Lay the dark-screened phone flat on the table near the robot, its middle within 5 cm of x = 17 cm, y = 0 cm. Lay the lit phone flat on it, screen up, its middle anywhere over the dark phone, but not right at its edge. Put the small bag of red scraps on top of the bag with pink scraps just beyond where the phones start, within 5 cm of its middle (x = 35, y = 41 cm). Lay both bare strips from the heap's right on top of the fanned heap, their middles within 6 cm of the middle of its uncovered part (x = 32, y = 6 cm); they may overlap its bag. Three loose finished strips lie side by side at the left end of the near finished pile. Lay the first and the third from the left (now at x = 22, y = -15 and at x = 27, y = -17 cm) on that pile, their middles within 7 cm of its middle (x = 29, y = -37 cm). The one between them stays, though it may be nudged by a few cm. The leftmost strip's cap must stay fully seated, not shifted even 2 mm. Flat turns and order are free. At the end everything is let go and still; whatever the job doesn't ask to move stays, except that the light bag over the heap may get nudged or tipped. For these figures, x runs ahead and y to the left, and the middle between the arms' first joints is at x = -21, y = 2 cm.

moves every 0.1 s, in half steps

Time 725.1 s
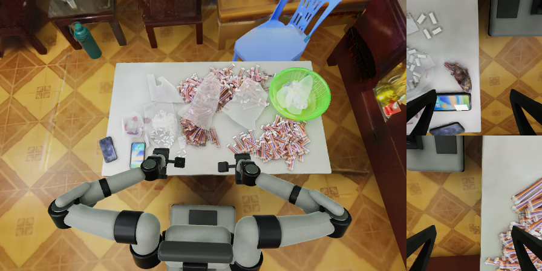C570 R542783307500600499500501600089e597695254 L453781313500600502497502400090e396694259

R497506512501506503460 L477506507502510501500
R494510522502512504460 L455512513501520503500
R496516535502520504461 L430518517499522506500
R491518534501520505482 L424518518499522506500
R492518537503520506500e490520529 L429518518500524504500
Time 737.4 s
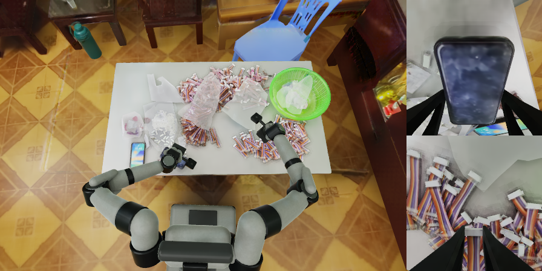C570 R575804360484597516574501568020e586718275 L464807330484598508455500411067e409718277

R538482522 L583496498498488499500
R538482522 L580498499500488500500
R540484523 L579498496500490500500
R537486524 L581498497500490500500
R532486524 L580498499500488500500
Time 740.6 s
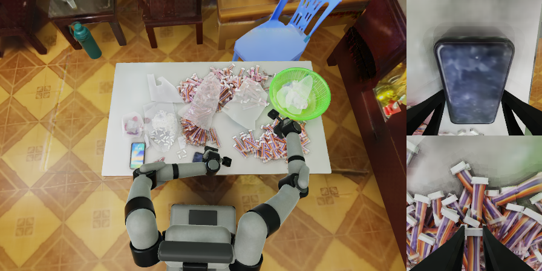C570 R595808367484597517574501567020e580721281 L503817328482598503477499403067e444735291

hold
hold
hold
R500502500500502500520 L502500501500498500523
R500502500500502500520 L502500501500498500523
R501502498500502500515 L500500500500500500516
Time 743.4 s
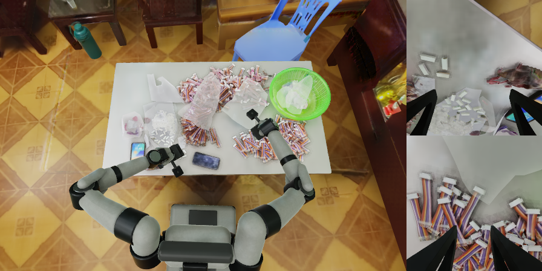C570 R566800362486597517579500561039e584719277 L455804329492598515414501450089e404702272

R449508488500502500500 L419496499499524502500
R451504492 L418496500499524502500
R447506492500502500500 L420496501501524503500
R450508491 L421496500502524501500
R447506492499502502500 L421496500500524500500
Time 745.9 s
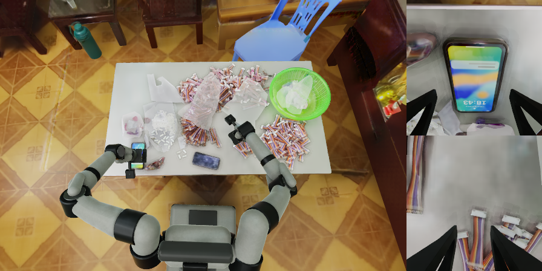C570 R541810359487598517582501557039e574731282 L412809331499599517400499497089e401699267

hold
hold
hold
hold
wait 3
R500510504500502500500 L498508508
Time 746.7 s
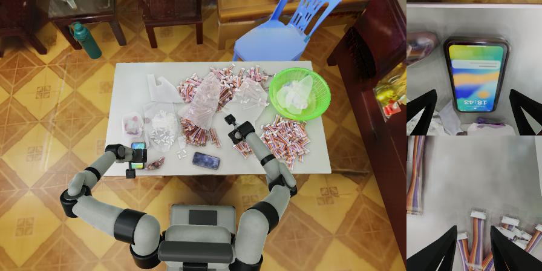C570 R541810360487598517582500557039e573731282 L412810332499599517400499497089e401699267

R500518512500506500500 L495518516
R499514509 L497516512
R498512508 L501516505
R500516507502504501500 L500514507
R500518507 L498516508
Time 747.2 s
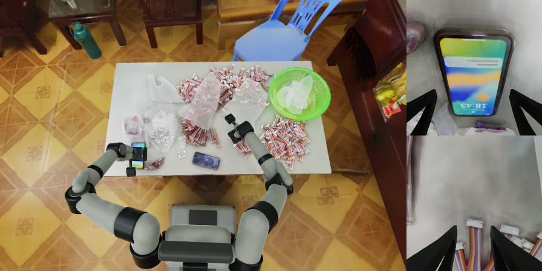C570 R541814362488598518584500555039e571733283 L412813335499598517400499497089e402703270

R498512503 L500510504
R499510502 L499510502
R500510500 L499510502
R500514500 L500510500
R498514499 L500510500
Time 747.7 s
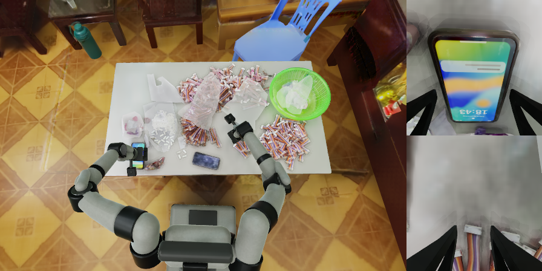C570 R541816363488598519584500554039e569734284 L412816335499599517400499497089e403705271

R498514499 L500510504
R499512497 L498508503
R499508497 L502504501
R499506497
R499504497
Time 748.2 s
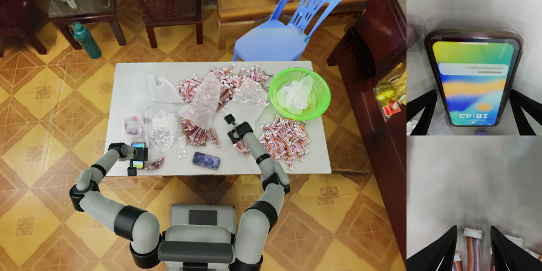C570 R541817363488598519584500554039e568734284 L412817335499599517400499497089e403706272

R499504497
R499504497
hold
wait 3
R500498500500500500494 L500500500502502501494
R500498500500500500494 L498500499502502501494
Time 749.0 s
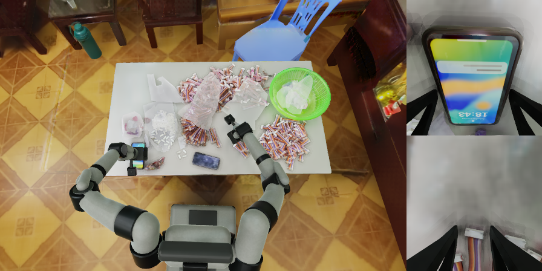C570 R541818363488598518584500554035e568734284 L411817336499598518400499498085e403706272

R500498500500500500489 L499500497500500500489
R500500500500500500489 L504500498498500499489
R502500501498500499489 L504502498498500499489
R500500500500500500489 L499502497500500500489
R501500498500500500489 L499500497500500500494
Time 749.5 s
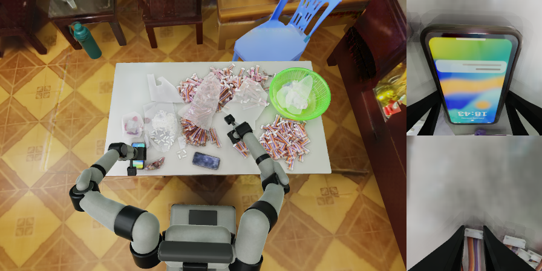C570 R541818363488598518584501554021e568734284 L411817336499598518400499498076e403706272

R501498498500500500494 L500500500500500500494
R500500500500500500494 L503500499500502500494
R500500500500500500494 L503500499500500500504
R500500500500500500504
hold
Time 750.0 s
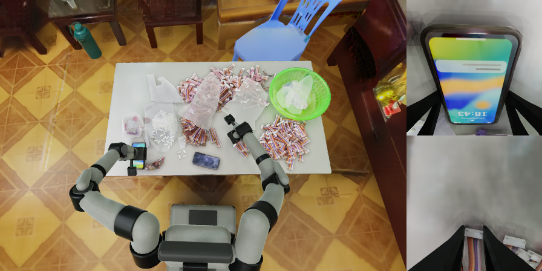C570 R541818363488598518584501554021e568734284 L412817336499598518400499498076e403705272

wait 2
R500486500 L500474500500492500500
R500474500 L500450500500482500500
R502460501 L511438504502470501500
R507452504 L516438505502464504500
R509446508 L546462501503468502500
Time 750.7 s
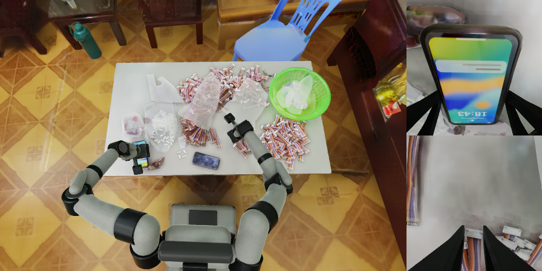C570 R540811362486598517584502555021e571732283 L419807336497598517402500479076e401700268

R510450506 L559482498501474503500
R519456504 L563496496499474502500
R527460502501498498500 L567496498500474500500
R538468502499494497500 L568496499502474501500
R544476500499492497500 L573496499502474501500
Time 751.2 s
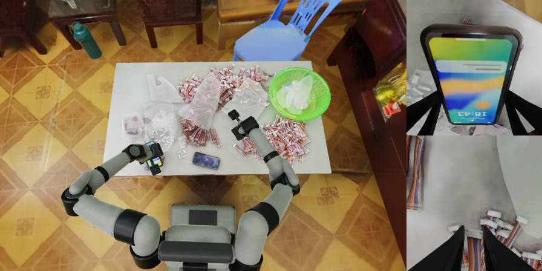C570 R545802362487598517583502556021e575726283 L434806333492598516410500456076e402699269

R546488501501492498500 L574496497500474500500
R550492502503492499500 L572498496499474502500
R550494502501492498500 L573502494499474502500
R550496502501494498500 L576502494498474499500
R546494504500494500500 L578502490498476499500
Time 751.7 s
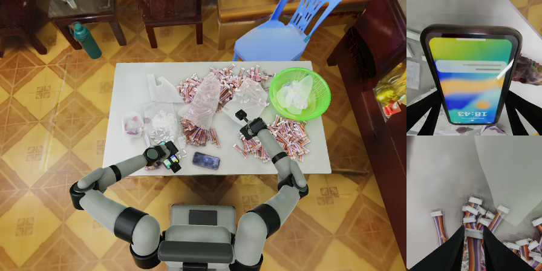C570 R555801362485597517578501562021e580721280 L452805333488598515423500436076e405704274

R551498500500492500500 L575500491497474501500
R553498501501492498500 L578502490498474499500
R551496500501494498500 L578502490498476499500
R549496499501494498500 L578502490498476499500
R549496499501492498500 L581500490498476499500
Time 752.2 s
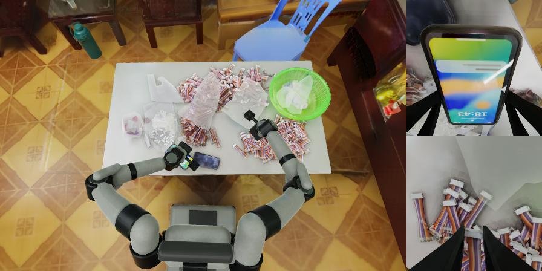C570 R566801362484597516574501567021e583717278 L469806331485598511440500420076e413712281

R551498500498492499500 L582500491498476499500
R551498500498494499500 L582500491498476499500
R548496501501494498500 L580500491497474501500
R547498500501492498500 L574502493499474502500
R550504497500492500500 L579502493500474500500
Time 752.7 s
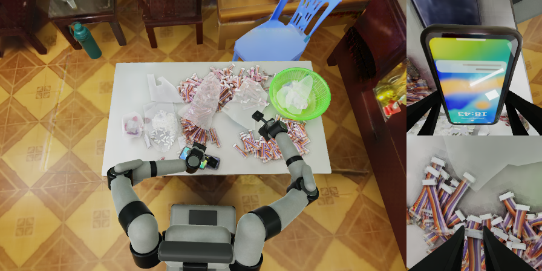C570 R577801362483597515570501572021e585715276 L488806329484598507460500408076e426721289

R549506496500494500500 L577502492498476499500
R532504498 L550500495498486499500
R520512498498498499500 L539508497500488500500
R516518500 L533516499499484502500
R514520499500496500500 L533518499499484502500
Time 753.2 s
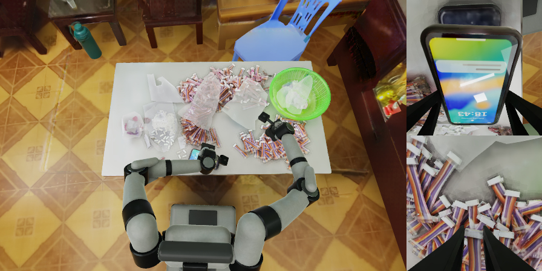C570 R584804362484598515568500573021e586715276 L499808329482598505474500404076e438726293

R505516499 L534512494498490499500
R503514499 L517514499
R502510501 L502518504
R498510499 L500518504
R497510501 L504514505
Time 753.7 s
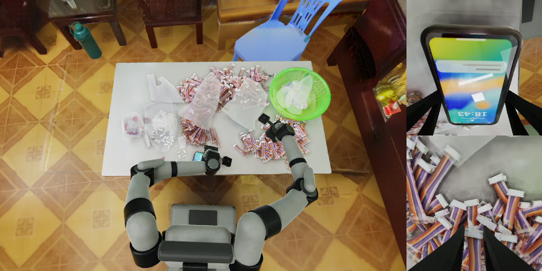C570 R585807361484598515567500574021e585717276 L503812327482598502477498403076e443730293

R499508502 L505510508
R501506503 L504508509
R502506501 L504508509
R502506501 L502508508
R500506500 L503508506
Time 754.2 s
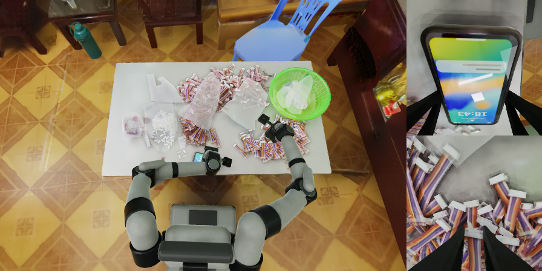C570 R585808361484598515567500574021e585717276 L503815327482598502477498403076e443732292

R499504502 L503504506
L502500508
L502498508
L502498508
L501500505
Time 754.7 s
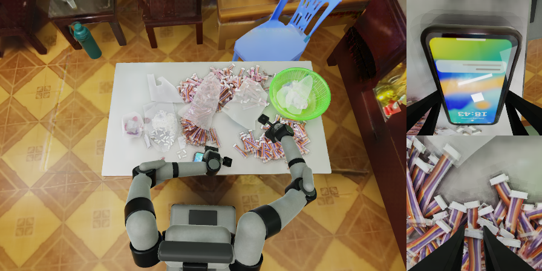C570 R585808361483598515567500574021e585718276 L503815327482598503477499403076e444732292

hold
hold
hold
hold
R500500500500500500519 L500500500500500500514
R500500500500500500519 L500500500500500500514
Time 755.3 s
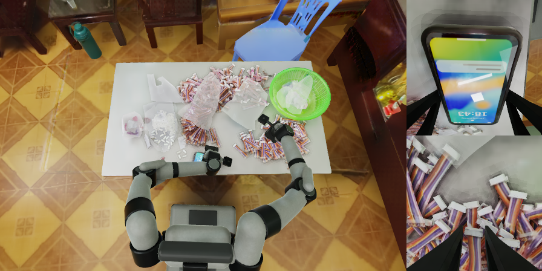C570 R585808361483598515567500574031e585718276 L503815328483598503477499403083e444732292

R500500500500500500514 L500500500500500500511
hold
hold
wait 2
R500478500502504501500 L498478499501496498500
R502458501503508502500 L498454499500492496500
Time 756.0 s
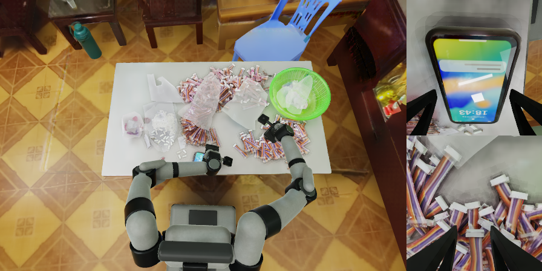C570 R584807361482597515568501574038e585717276 L505812328484599505477501403089e443732292

R489446498505512503500 L483442497500486493500
R480446495506516501500 L458450496498480492500
R456470488503514502500 L431476491497480494500
R446492482503512502500 L423490489496484495500
R442502480503510502500 L418500489496484495500
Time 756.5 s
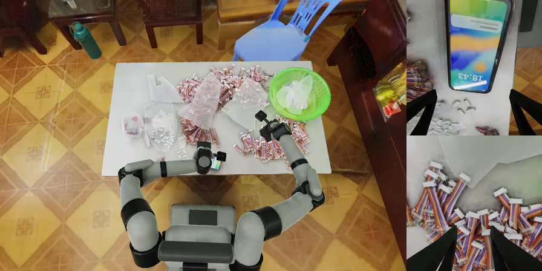C570 R575798361482596523576498566038e589714272 L495803328491600504489503401089e431728290

R440510476501510503500 L421502488499484495500
R446510477501512503500 L423502489499484495500
R441508479502512504500 L424502487497486494500
R440506480502510504500 L423500489497484494500
R441508479501510503500 L424502487497486494500
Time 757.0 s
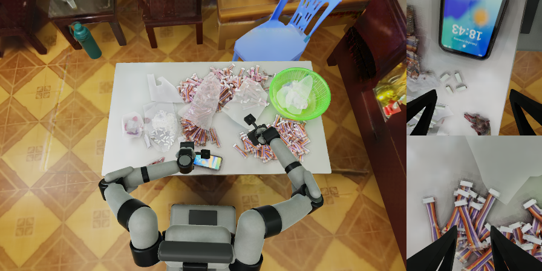C570 R561800357482594528582499558038e589718271 L477802327497600503502503400089e415728280

R441508479502510501500 L426504484497486494500
R432506481502510504500 L426502484499486495500
R432510478501510505500 L424502483499486495500
R434510477502510504500 L426502484498486492500
R434510477501508503500 L424502483497486494500
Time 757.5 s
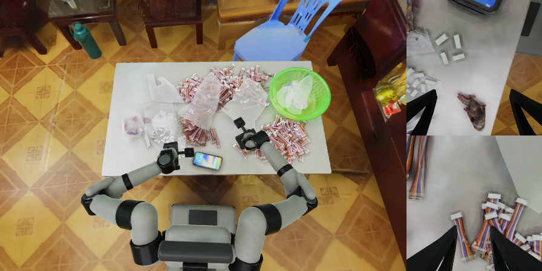C570 R546801354483593533587498549038e587728270 L460801326503600504514504401089e403726268

R432508478501508503500 L425504481497486494500e458472454
R432506481502510504500e479554497 L427504482497486494500
R431506480502510504500e437652465 L427500487499486495500
R431510475501508505500 L428500485499488495500
R425526465499510509500e382664449 L432504481496488495500
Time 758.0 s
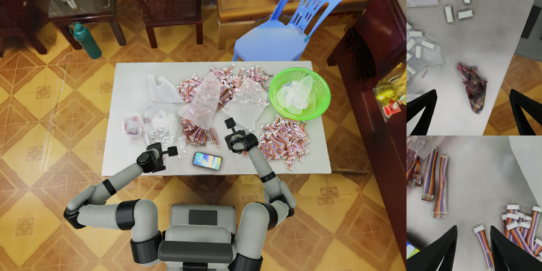C570 R534800353487591540592496540038e575752266 L443800325509599505526502403089e394719258

R432534458492502509500 L452504483497492498500
R450516482496502507500 L463508488498492496500e490462489
R473502503 L467510490499492495500e493462491
R465512496500504500500 L455508497499490497500
R471516490e454528491 L465504500498494499500
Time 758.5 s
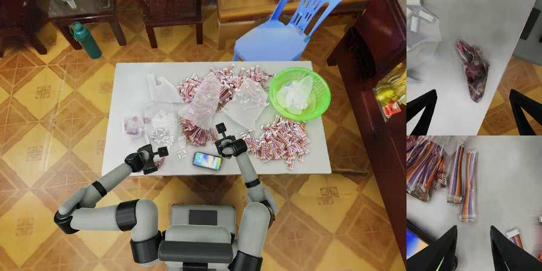C570 R523805349485591539593499537038e562764262 L435802324513599505532501405089e391712255

R482516494494502499500 L483512497
R486514496493498500500 L494520494
R490510501493498500500 L500520496
R496510500 L502516497
R494508499496498500500e482504503 L505512499
